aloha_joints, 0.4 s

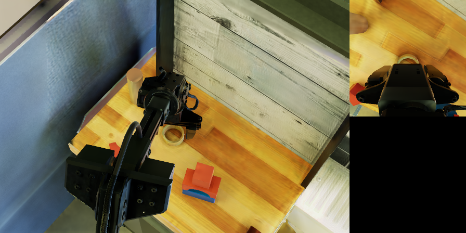R joints 26 41 -5 2 52 -7, 366 175 35, 2 1 -100, 52 -85 0, 51. Camera 75 -68 843, 35 28 -89, 64 -77 0
[0.453, 0.722, -0.090, 0.036, 0.905, -0.126, 0.98]

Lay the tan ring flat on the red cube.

[0.453, 0.750, -0.094, 0.054, 0.877, -0.131, 0.99]
